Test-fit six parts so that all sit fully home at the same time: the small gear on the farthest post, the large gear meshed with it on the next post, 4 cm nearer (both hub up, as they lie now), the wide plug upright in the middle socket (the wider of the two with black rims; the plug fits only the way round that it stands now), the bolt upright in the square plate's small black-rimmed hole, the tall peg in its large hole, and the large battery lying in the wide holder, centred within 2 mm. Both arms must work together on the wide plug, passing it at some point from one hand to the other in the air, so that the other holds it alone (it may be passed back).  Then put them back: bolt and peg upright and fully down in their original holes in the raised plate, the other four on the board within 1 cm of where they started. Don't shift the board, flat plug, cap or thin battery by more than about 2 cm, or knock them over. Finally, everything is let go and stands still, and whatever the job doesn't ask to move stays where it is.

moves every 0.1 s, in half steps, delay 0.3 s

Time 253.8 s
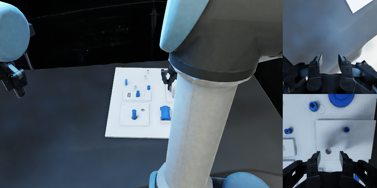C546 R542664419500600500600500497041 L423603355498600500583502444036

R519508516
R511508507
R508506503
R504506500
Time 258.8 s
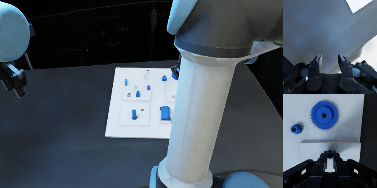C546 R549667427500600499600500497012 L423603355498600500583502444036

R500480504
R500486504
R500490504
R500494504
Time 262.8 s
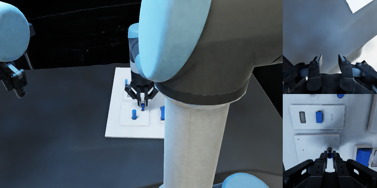C546 R505666397503599487600497498012 L423603355498600500583502444036

R500512498
R500512500
R500510502
R500510502
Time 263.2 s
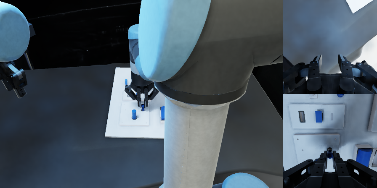C546 R505667396503599487600497498012 L423603355498600500583502444036

R500508502506502503490
R500508500514502503490
R500508500514502503490
R500506500510500503490
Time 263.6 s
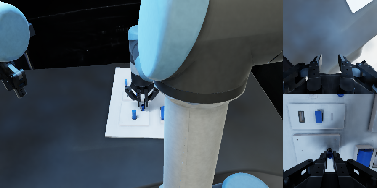C546 R505668396503599487600497498012 L423603355498600500583502444036

R500504498506500503490
hold
hold
hold
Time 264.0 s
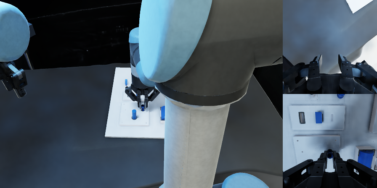C546 R505668396502600492600498497012 L423603355498600500583502444036

hold
hold
hold
R500502498508500501490
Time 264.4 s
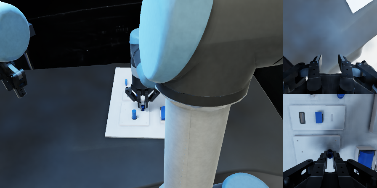C546 R505668396501600493600499497012 L423603355498600500583502444036

R500502496516500503490
R500504496516500501490
R500508498512500501490
R500510498508500501490
R500510500
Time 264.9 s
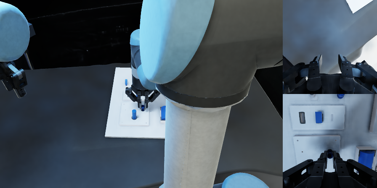C546 R505669396500600496600500497012 L423603355498600500583502444036

R500508500
R500506500
R500504500500500500515
R500504502500500500515
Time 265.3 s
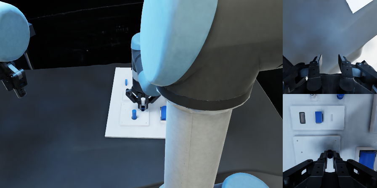C546 R505670396500600500600500497012 L423603355498600500583502444036

R500504502498500500515
R500502502498500500515
R500490502500500500514
R500476502
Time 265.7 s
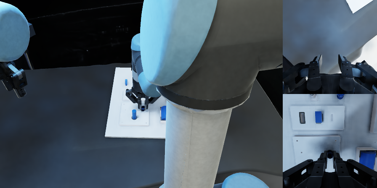C546 R505670396500600500600500497012 L423603355498600500583502444036

R500466502
R500468502
R500474502
R500482502
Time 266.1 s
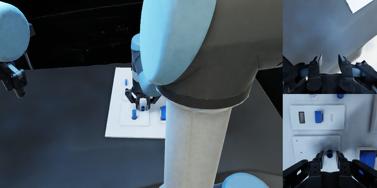C546 R505669396500600499600500497027 L423603355498600500583502444036

R498488504
R498492504
R500494502
R500498502
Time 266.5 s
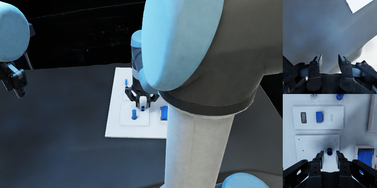C546 R505667396500600499600500497027 L423603355498600500583502444036

hold
hold
hold
hold
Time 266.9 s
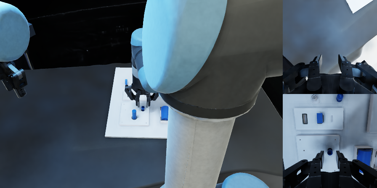C546 R505666396500600500600500497027 L423603355498600500583502444036

R506502521
R527500577
R558500650
R598502718
R589504689
R615510710
R626514699
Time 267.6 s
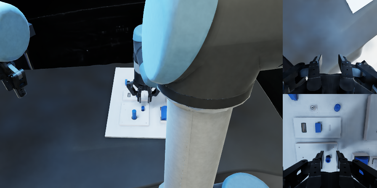C546 R509665407500600500600500497027 L423603355498600500583502444036

R617516672
R589514623
R559512576
R532510539
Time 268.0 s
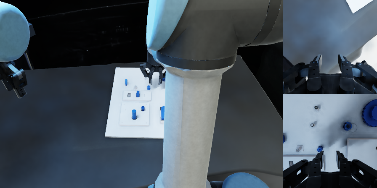C546 R520666430500600500600500497027 L423603355498600500583502444036

R518508518
R509506507
R506506501
R502504498
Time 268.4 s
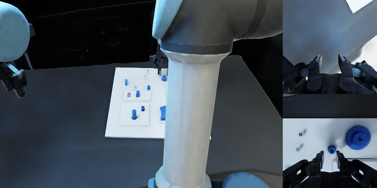C546 R529667442500600500600500497027 L423603355498600500583502444036

hold
R496500496
R496498498
R496498498
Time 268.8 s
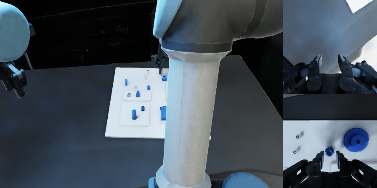C546 R530667442500600500600500497027 L423603355498600500583502444036

R496498498
R496498498
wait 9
R502510500
R502526500
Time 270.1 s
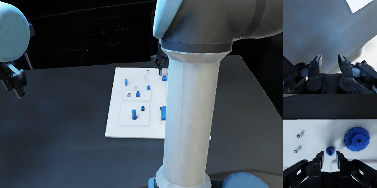C546 R529667442500600500600500497027 L423603355498600500583502444036

R502534500
R502534500
R502528498
R502520498
R502514498
R502510498
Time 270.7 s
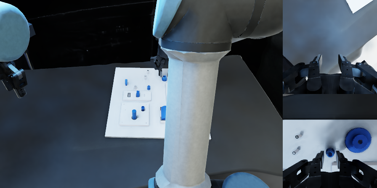C546 R529670442500600500600500497027 L423603355498600500583502444036

R502510498
R502508498
R502506498
R502504500
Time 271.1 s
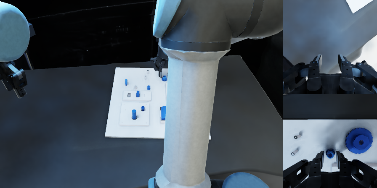C546 R529671442500600500600500497027 L423603355498600500583502444036

hold
hold
hold
hold
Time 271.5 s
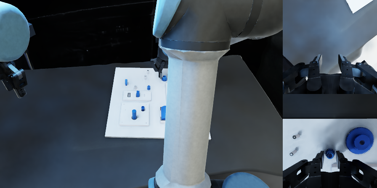C546 R529672442500600500600500497027 L423603355498600500583502444036

hold
R500498500500500500473
R500498500500500500473
R500498500500500500473
hold
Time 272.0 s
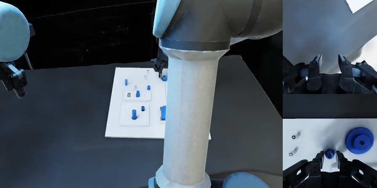C546 R530672442500600500600500497027 L423603355498600500583502444036

R500498500500500500481
R500498500500500500486
R500498502500500500486
R500498502500500500486
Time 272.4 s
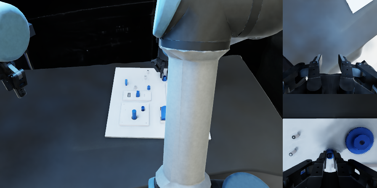C546 R530672442500600499600500497014 L423603355498600500583502444036

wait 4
R500492500
R500486500
R500486500
R500488500
R500492500
R500494500
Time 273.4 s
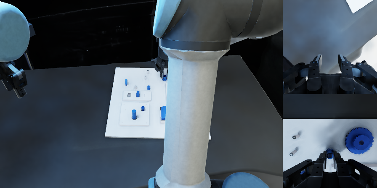C546 R530671442500600499600500497014 L423603355498600500583502444036

hold
hold
hold
hold
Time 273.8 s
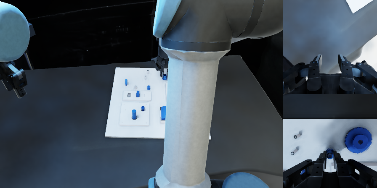C546 R530670442500600499600500497014 L423603355498600500583502444036

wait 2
R479496514
R429482546
R379470573
R362470576
R386478560
R420488537
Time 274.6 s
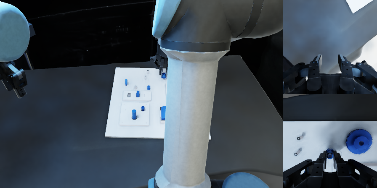C546 R526668445500600500600500497014 L423603355498600500583502444036

R454498518
R475504506
R486506501
R492508499
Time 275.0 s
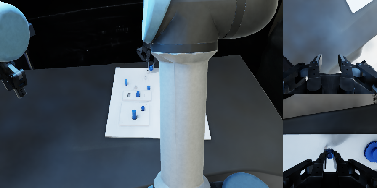C546 R513664453500600500600500497014 L423603355498600500583502444036

R496506498
R500504498
R502502498
R504500498
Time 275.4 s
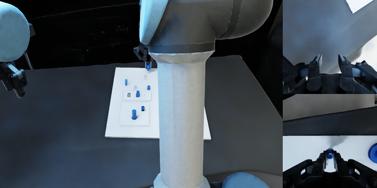C546 R511665453500600500600500497014 L423603355498600500583502444036

R504500498
R504500498
hold
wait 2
R502496502
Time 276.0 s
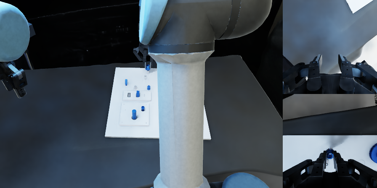C546 R511665453500600499600500497014 L423603355498600500583502444036

R500496502
R500496502
R500496502
R500500500
R500502500
R500506498
R500508496
R500508496
R498510496
R498510496502500500490
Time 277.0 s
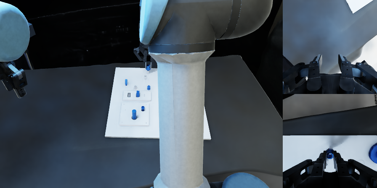C546 R511665453500600500600500497014 L423603355498600500583502444036

R498510496
R498512496
R498512496
R498510498
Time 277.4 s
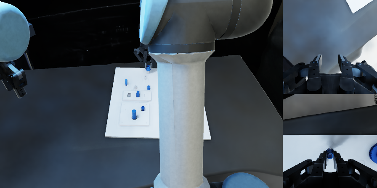C546 R511666452500600500600500497014 L423603355498600500583502444036

R498510498
R498510500
R498510500
R498512500
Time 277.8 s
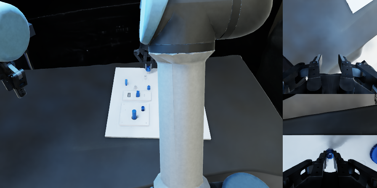C546 R511667452500600501600500497014 L423603355498600500583502444036

R498512500
R498512500
R498510498
R498510498
R498508498
R498506500
R500504500
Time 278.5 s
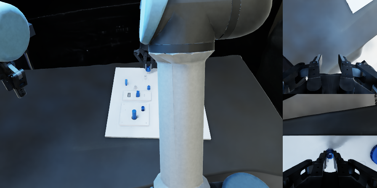C546 R511667452500600501600500497014 L423603355498600500583502444036

hold
hold
hold
hold
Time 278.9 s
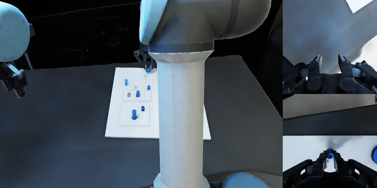C546 R511668452500600500600500497014 L423603355498600500583502444036

R500504500
R500510500
R500516500
R500518498
R500520498
R500516496
R500516496
R500514496
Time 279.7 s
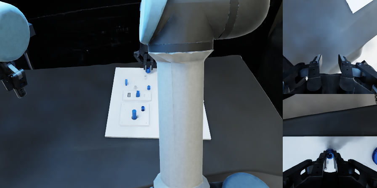C546 R511670453500600501600500497014 L423603355498600500583502444036

R500512496
R500508498
R500506498498500500528
R500502500498500500528
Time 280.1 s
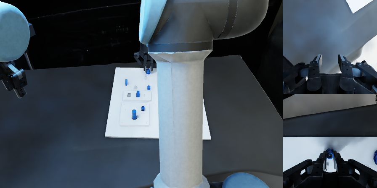C546 R511671453500600501600500497014 L423603355498600500583502444036

R500500500500500500528
R500500502500500500528
R500488502500500500525
R500474502500500500510
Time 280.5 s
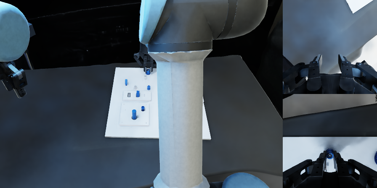C546 R511672452500600500600500497017 L423603355498600500583502444036

R500472500
R500472502
R500476502
R500482502
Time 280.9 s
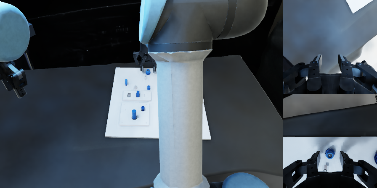C546 R511671452500600500600500497042 L423603355498600500583502444036

R500486504
R500486504
R500488504
R500492502
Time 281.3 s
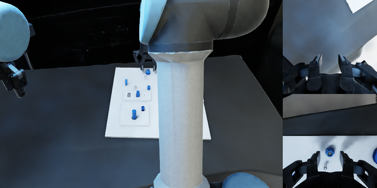C546 R511670452500600499600500497042 L423603355498600500583502444036

R500494502
hold
hold
hold
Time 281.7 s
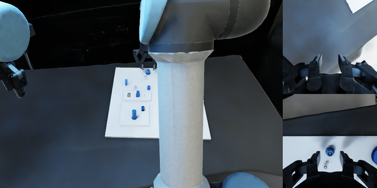C546 R511668453500600500600500497042 L423603355498600500583502444036

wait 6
R544502498
R643500491
R737496478
R717494478
R710494471
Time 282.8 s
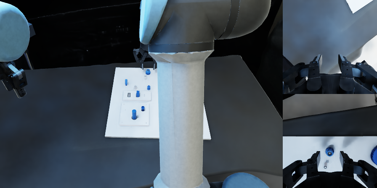C546 R514668453500600500600500497042 L423603355498600500583502444036

R643496475
R592496482
R551498489
R527498494
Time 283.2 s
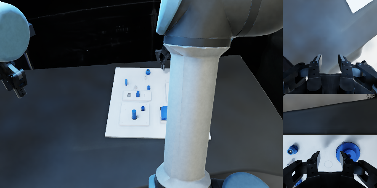C546 R540668450500600500600500497042 L423603355498600500583502444036

R514498497
R508498497
R506498499
hold
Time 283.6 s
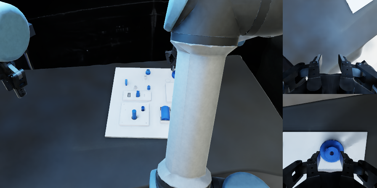C546 R546668449500600500600500497042 L423603355498600500583502444036

hold
hold
hold
hold
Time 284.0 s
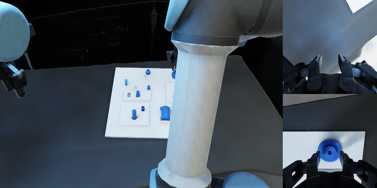C546 R546668449500600500600500497042 L423603355498600500583502444036

R498508500
R498524502
R498532502
R498530500
R498526500
R496518498
R496514498
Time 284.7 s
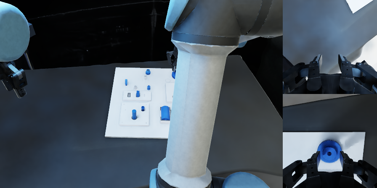C546 R547669449500600501600500497042 L423603355498600500583502444036

R496512498
R496510498
R496508498
R498506498
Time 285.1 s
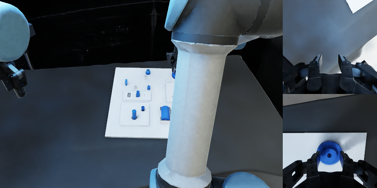C546 R547670449500600501600500497042 L423603355498600500583502444036

R498504498
hold
hold
hold
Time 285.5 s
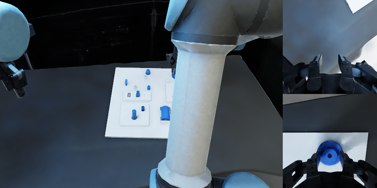C546 R546671449500600500600500497042 L423603355498600500583502444036

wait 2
R500498502500500500460
R500498502500500500460
R500498502500500500460
hold
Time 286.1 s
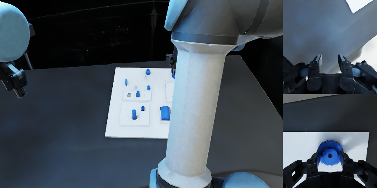C546 R546672449500600500600500497042 L423603355498600500583502444036

R500498502500500500466
R500498500500500500469
R500498500500500500469
R500500500500500500469
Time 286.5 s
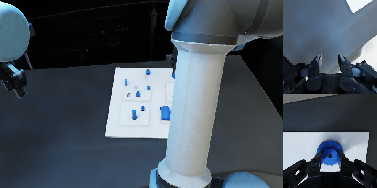C546 R546672449500600500600500497031 L423603355498600500583502444036

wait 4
R502488500
R502476500
R500464500
R502454500
R502452500
R502462502
